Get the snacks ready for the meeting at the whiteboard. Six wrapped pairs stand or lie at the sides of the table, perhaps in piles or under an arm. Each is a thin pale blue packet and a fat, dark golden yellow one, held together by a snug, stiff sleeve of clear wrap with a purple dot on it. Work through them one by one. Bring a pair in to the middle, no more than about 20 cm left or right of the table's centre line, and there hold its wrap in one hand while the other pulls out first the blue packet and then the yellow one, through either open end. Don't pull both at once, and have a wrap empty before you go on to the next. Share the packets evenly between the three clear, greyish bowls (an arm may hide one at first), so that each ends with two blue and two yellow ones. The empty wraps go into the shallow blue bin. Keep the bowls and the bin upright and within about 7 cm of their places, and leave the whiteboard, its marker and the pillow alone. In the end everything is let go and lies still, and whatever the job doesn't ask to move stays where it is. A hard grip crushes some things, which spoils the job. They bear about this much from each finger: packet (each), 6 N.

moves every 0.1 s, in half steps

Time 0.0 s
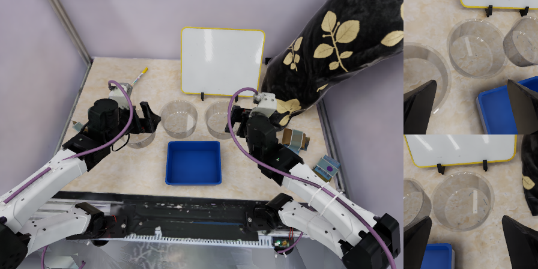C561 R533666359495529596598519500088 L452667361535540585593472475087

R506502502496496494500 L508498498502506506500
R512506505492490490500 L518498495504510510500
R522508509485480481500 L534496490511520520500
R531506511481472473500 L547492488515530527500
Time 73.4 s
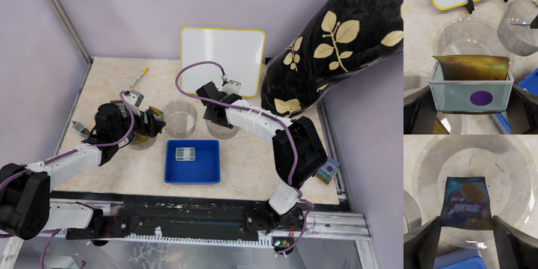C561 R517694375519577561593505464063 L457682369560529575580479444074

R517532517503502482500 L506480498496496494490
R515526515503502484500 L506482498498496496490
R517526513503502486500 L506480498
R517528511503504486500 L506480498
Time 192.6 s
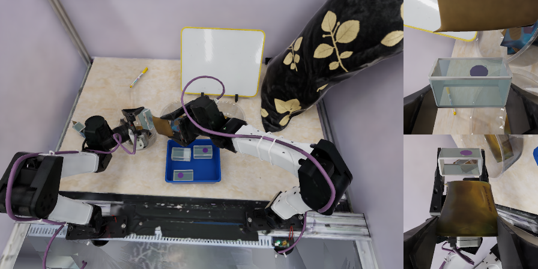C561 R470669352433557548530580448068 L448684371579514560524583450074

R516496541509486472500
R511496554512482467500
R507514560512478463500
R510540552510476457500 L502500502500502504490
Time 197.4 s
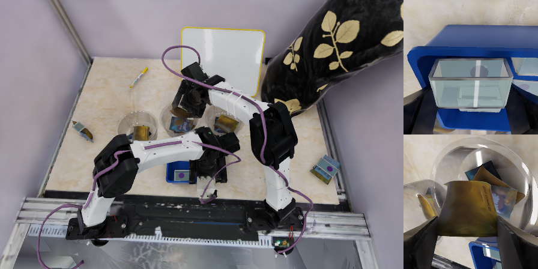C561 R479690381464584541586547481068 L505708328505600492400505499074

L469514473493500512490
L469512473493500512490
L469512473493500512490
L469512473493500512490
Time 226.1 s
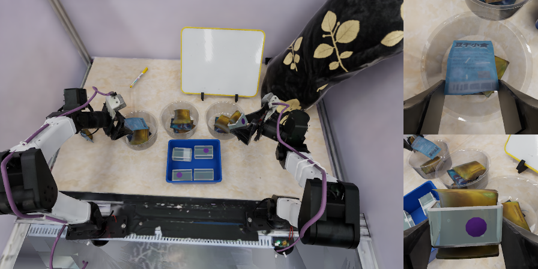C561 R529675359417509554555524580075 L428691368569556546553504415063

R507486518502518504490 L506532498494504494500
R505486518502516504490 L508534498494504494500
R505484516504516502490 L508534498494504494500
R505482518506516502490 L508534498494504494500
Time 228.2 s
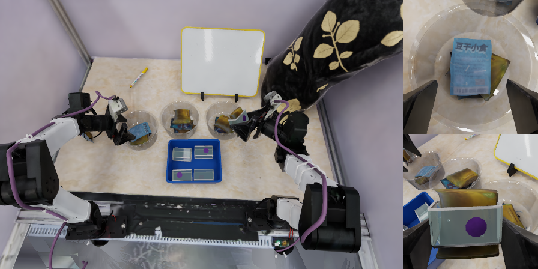C561 R529673361422507563562528574075 L429697367572555543551500414086

R500504502469524521490 L492484496
R502508504459530528490 L486468493
R504512508455534532490 L482452491
R506510510456538534490 L491434488500496500500
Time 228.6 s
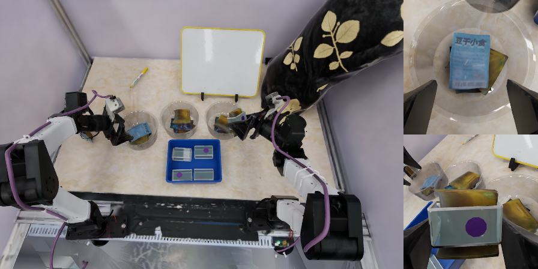C561 R528673360429508570565545561075 L427695366571556542553497415086

R509512512456538536490 L503422484496494496500
R511510512456540536490 L529430483486486491500
R513510513458540536490 L549442482475480485500
R513510513458540538490 L567458483465474482500
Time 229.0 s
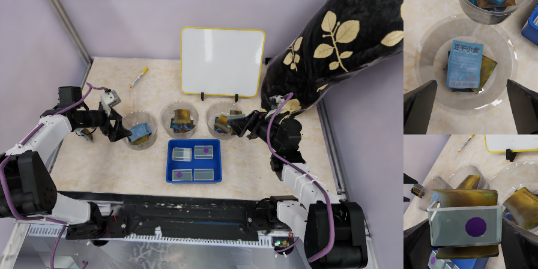C561 R527673361439511579564564541075 L430686364572554543557490418086

R513512513458540538490 L575466484463472480500
R515514515458540538490 L572468493463466482500
R515514515460540538490 L568466501467464484500
R517516513462542538490 L570466505467462484500
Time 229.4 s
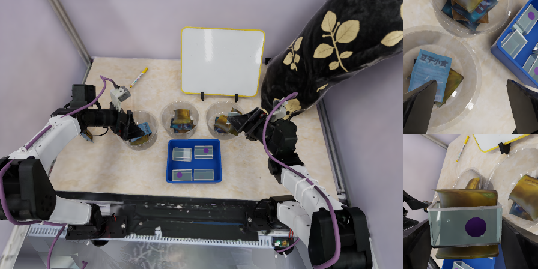C561 R527674361450516585557580518075 L442684360574555539562467429086

R517516513462542538490 L572468507469460481500
R517516511462542536490 L572466509469458481500
R517514513462542536490 L573464511471458479500
R517514511464542538490 L575466510469458479500
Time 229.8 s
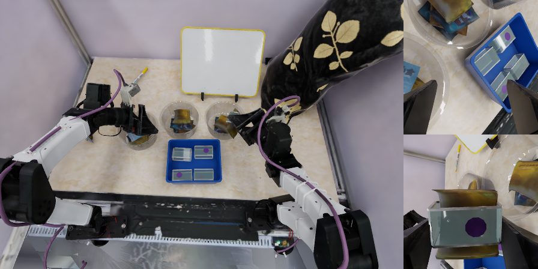C561 R527677361460524588546589497075 L453681359574556539567450445086

R517510513464542538490 L577466510469456479500
R517504515468542538490 L579466510469456477500
R517500515468542540490 L581466514469454477500
R515492517470542539490 L581466516469452475500
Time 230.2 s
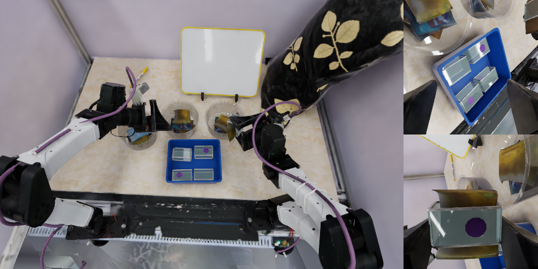C561 R528682361471537588527592470075 L466679356573556539567433469086

R513486517472542539490 L583466518469452475500
R513480519474544539490 L585468520467452476500
R513482519474544539490 L587470522467452476500
R515486517476542537490 L587472524467450476500
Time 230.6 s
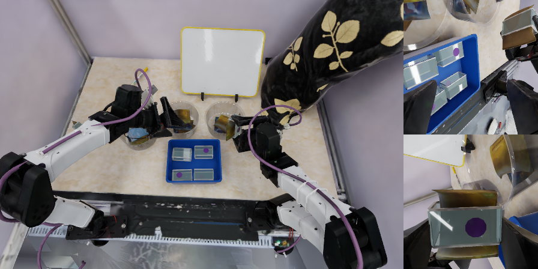C561 R528683361479546586505589454075 L479677353572557539563423496086

R515488517478540533490 L589468526469450473500
R515490515481534527490 L589464526471450473500
R513490515485530521490 L591462526473450471500
R511486516491524514490 L593464526473448471500
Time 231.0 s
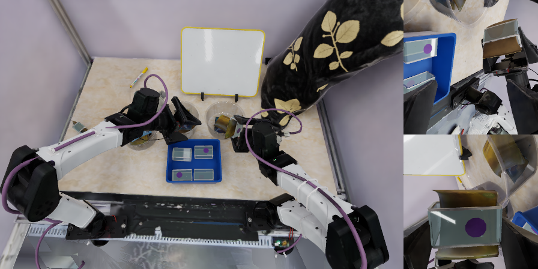C561 R528684361484552584487583446075 L492676352571558540554419522086

R509484516494520510490 L595464524473448469500
R509482516498514506490 L589468528477452469500
R507480518500512504490 L584468530481454471500
R507478518502508502490 L576474538487460475500
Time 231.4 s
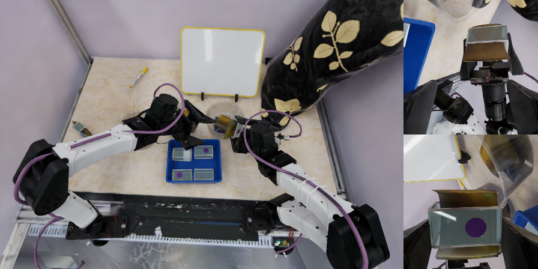C561 R529684361486554583482581444075 L504675350570558541542420542086

R507478518502508500490 L572478543493466478500
R505478514504506500490 L562486549501474484500
R504486510 L552492552505478488500
R504498504 L536486542510484492500
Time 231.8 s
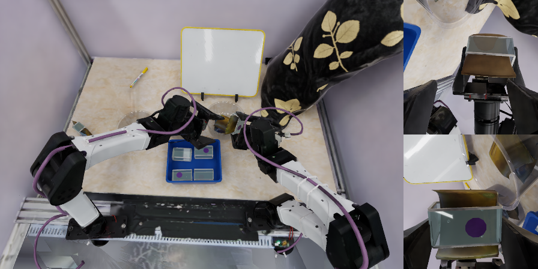C561 R529681363488553584480582446075 L512678353569558543533422553086

R502504500 L534484538512486493500
L536480534514490493500
L538482534514490493500
L535486530514492493500
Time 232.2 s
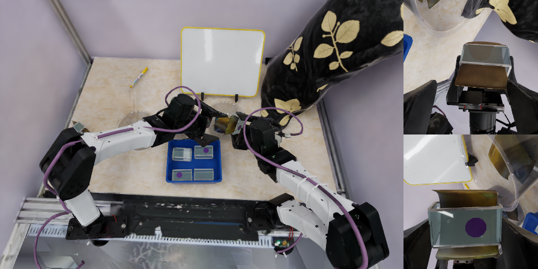C561 R530681363489553584480582446075 L516680357569557544531421554086

L531488525512492495500
L531484525514492495500
L531480525514492495500
L531480523514492495500
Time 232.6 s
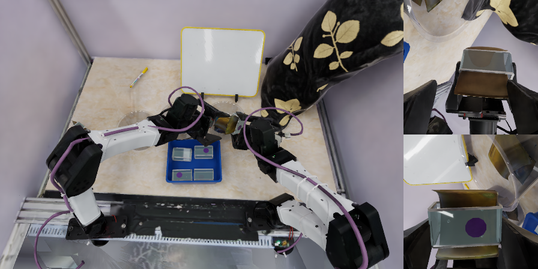C561 R530681363489553584480582446075 L518681358569557544531422554086

L529482521514492495500
L525480519514492495500
L521478517512492495500
L517476517512492495500
